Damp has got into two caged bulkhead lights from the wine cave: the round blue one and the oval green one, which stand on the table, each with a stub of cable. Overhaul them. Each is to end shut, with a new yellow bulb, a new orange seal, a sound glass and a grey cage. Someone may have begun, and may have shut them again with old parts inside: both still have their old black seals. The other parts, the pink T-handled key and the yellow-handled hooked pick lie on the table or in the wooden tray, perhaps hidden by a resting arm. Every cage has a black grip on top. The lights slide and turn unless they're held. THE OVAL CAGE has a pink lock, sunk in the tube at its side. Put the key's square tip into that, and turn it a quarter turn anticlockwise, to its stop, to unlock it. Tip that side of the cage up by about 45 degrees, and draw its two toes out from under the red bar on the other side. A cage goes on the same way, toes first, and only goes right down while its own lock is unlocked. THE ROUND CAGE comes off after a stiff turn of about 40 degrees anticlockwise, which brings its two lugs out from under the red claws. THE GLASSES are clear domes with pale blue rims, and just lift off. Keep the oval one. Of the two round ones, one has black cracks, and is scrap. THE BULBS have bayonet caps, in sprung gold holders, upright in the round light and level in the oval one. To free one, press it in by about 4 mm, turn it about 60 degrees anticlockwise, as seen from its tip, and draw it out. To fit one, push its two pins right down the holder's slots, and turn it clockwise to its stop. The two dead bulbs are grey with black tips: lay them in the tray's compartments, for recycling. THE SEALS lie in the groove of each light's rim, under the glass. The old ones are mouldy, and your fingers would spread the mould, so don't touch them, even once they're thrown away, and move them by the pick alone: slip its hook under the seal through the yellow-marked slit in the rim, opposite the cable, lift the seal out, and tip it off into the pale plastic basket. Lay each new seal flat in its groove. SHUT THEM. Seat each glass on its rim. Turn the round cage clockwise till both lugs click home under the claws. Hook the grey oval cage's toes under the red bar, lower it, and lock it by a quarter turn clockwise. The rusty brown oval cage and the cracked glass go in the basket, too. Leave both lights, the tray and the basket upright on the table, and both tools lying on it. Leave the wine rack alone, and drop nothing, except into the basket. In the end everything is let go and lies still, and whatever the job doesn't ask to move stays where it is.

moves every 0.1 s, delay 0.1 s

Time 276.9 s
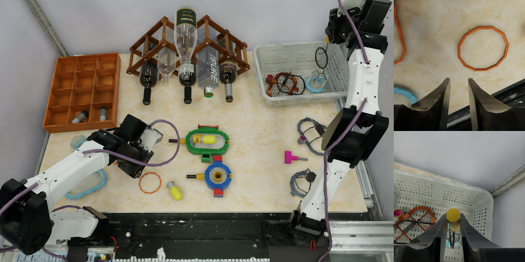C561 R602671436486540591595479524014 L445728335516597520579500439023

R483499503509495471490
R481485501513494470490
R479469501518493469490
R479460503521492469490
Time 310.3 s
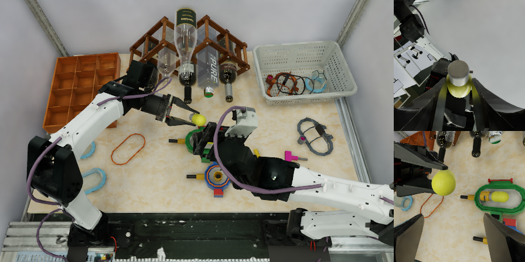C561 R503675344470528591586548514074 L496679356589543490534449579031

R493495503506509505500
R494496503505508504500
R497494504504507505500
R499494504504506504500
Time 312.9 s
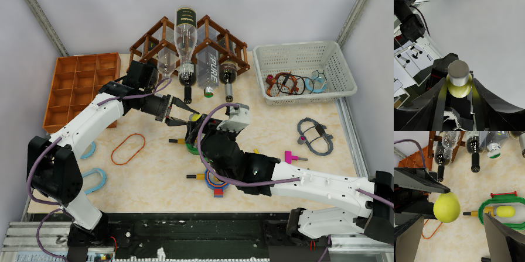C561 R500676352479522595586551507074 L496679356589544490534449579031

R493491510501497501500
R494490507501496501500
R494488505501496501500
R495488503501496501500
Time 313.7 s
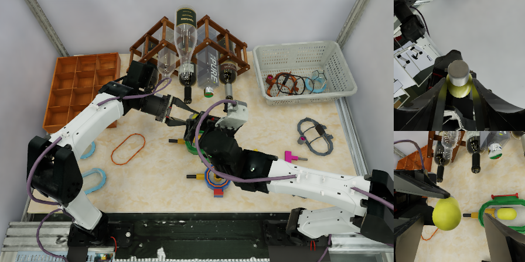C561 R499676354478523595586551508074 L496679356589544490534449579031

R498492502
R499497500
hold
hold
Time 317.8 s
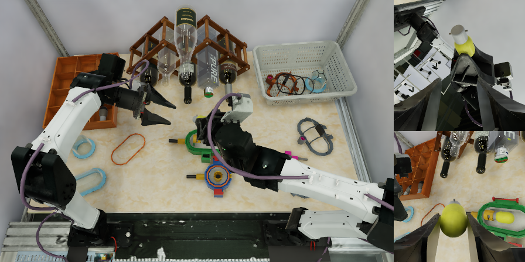C561 R501675355465523591586547521032 L479672356590544497537428559044

R498537484498471478490 L479507488528511497500
R499537483498471478490 L481506488528511496500
R500538483498471478490 L484505488528511496500
R500538481498470478490 L486505489528511496500
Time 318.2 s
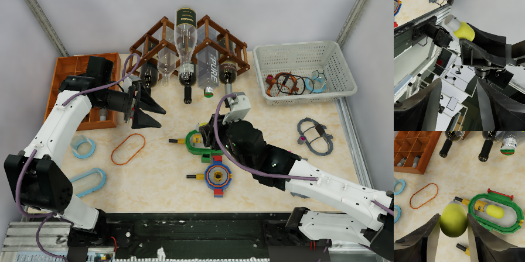C561 R502680352450530581585535539032 L472673354591542501539415535044

R501538481498470479490 L489505489528511496500
R501538480498470479490 L490505489529511496500
R502538480498470479490 L493506489529511496500
R502537479498470480490 L495505490530511496500
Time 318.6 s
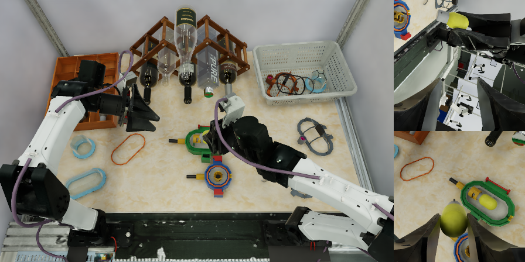C561 R504687350439540569579522557032 L469673350592538504538408508044

R503536479498470480490 L499505491530510496500
R503536480498470481490 L501504492531510496500
R502535481498469481490 L503505493531510496500
R502533482497469481490 L505504494531510495500
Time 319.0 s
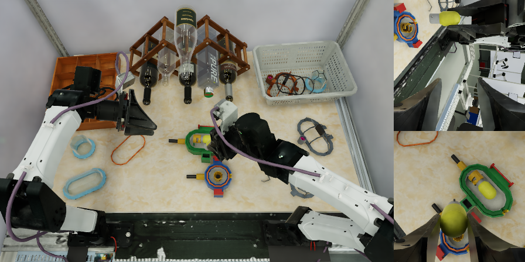C561 R506695346433551553567511574032 L468673346594535506535408481044

R502529482498469482490 L507507494531510495500
R502525482498470483490 L509509494531511496500
R503524482498470484490 L511511495532511496500
R504525482498470484490 L512513496532511496500
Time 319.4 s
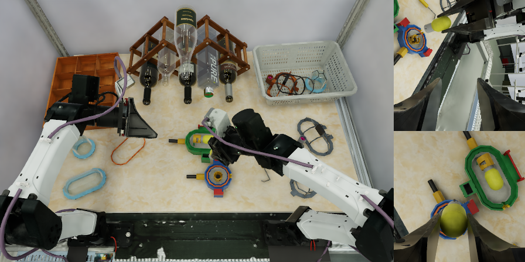C561 R507702342432564536549503587032 L469674342595530507530416455044

R505525482497470484490 L514520497532510496500
R506525481497470484490 L516525498532510496500
R506525482497471485490 L520532500531509495500
R506526482496472486490 L523537503531508496500
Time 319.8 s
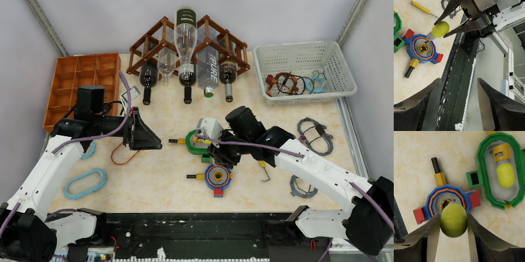C561 R509708339436575520527498596032 L473680338597525505522429432044

R505522483496477489490 L520531507526506496500
R503524485496482493490 L520531511527504497500
R502526487496486496490 L520532513528502497500
R500526488496489497490 L520535511526502498500
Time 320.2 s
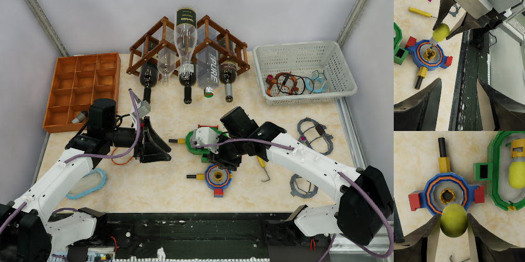C561 R511713338442581510511496599032 L478690335598520500512444418044

R500525487495491498490 L521539511525502498500
R499520488495493498490 L522539513526501497500
R499514490495494500490 L520537512525501497500
R498512491495494500490 L521537511526501497500
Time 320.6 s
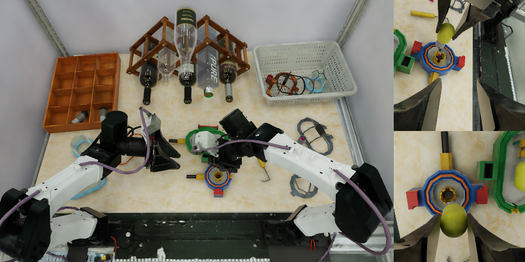C561 R511717337444583507507496600032 L484702334598518498505459409044

R499512491495495500490 L520531512527500496500
R498512490495495500490 L520529511526500496500
R499510490495496500490 L515523510521499497500
R500507493497497500490 L512517511519498497500
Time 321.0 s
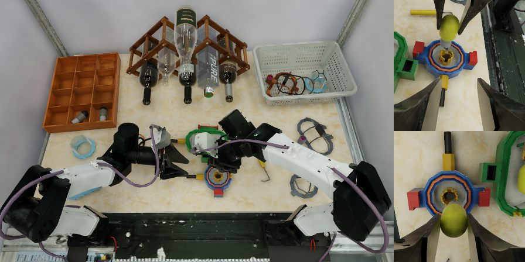C561 R511718336444583504504498600032 L489713333599517495500474403044

R500503496 L510514511518498497500
R500501498 L509516508515498498500
L508517506512498499500
L507514506511498499500
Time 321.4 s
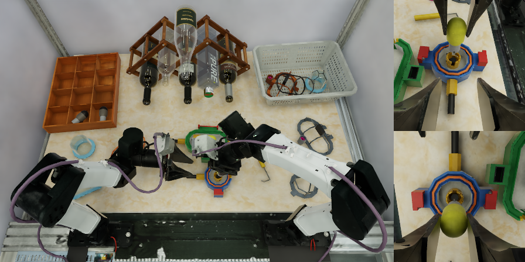C561 R511719335443582501502500600032 L492717334599515496498486401044

L506513506510498499500
L505514505509498499500
L505515504508498500500
L504514503507498500500
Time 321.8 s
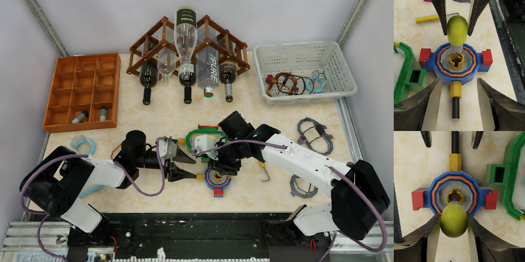C561 R511719335443582501502500600032 L494719334599513495496493400044

L503510504506498500500
L501508504505497500500
L500508504504497500500
L500509503503497501500
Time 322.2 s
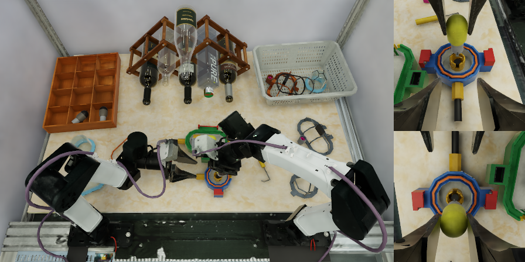C561 R511719335443582501502500600032 L495720334599512495495496400044

L500509503502497501500
L500508502501497501500
L500504502
L500501502
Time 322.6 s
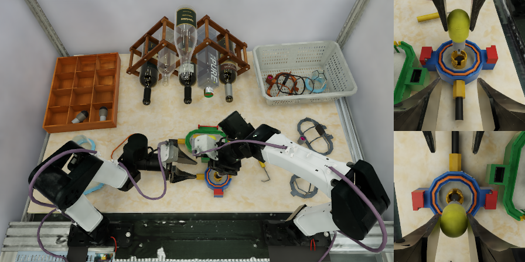C561 R511719335443582501502500600032 L495722334599513497497498400044

hold
hold
hold
hold
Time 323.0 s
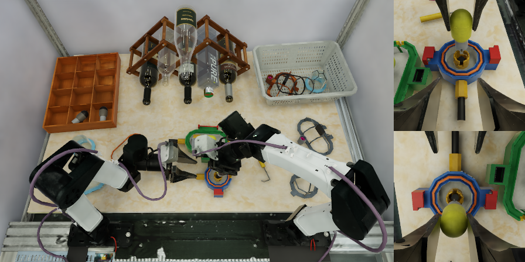C561 R511719335443582501502500600032 L495722335599513499499499400044

R499502500
R498504500
R496505500501500499490
R495506501501501498490
R494507501
R494508501501501497490
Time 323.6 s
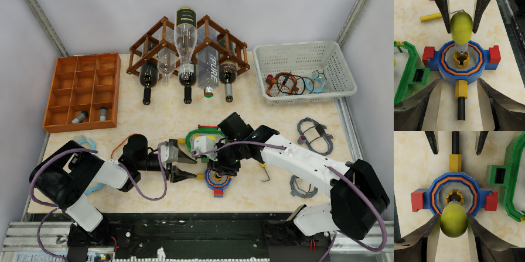C561 R510720334444583502501499600032 L495722335599513499499499400044

R496506501
R497504501
R499502501
R499502501
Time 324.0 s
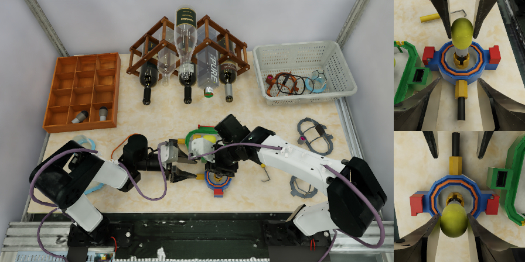C561 R509722334445584502501498600032 L495722335599513499499499400044

R499502501
R499502501
hold
hold
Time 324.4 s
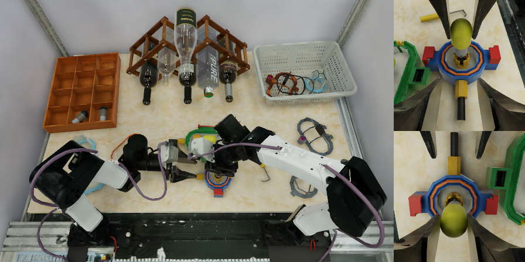C561 R509722335446584503502498600032 L495722335599513499499499400044

hold
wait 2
R500502500500500501490
R500504499499500502490
R500504499
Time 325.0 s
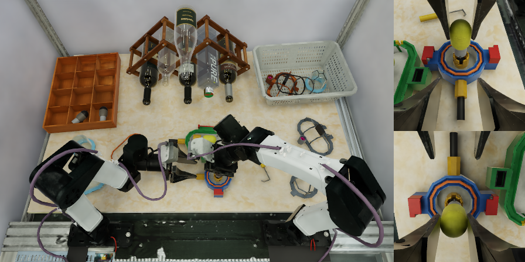C561 R509723335446584503502498600032 L495722335599513498498499400044

R500502499
hold
hold
hold
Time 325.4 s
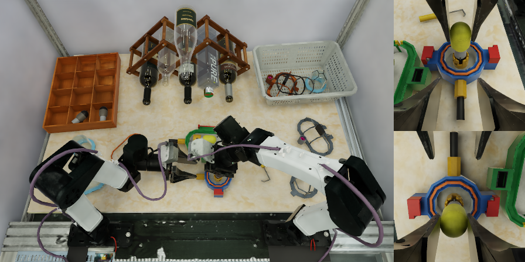C561 R509724335445584503502498600032 L495722335599513498498499400044

R499500498
R499499498
hold
hold
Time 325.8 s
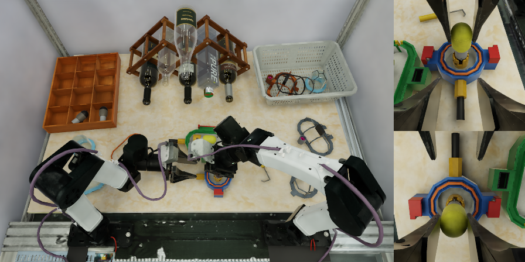C561 R509724334445583502502499600032 L495722335599513498498499400044

hold
R500501499
R500503499
R500505500
R501506499
R501505499
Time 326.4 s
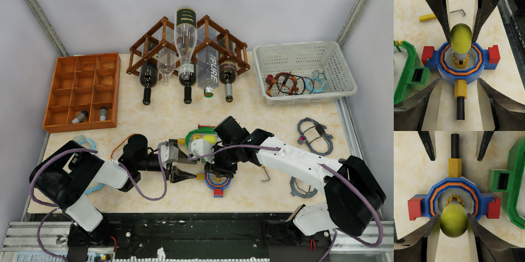C561 R509724334444583502502498600032 L495722335599513498498499400044

R500503499
R500502499
R500502499
R500502499
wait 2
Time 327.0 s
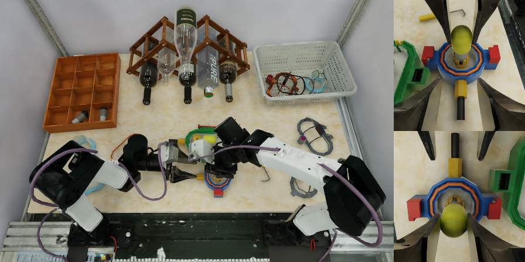C561 R509725334444583502502499600032 L495722335599513498498499400044

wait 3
R501503499
R502506499
R503509498499500499490
R503511498
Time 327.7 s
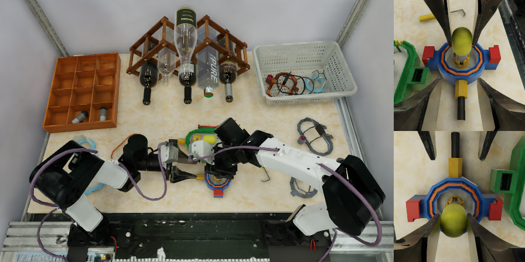C561 R509726334444583502502499600032 L495722335599513498498499400044

R503511498499500498490
R504513498
R504511498498500497490
R505512497498500497490
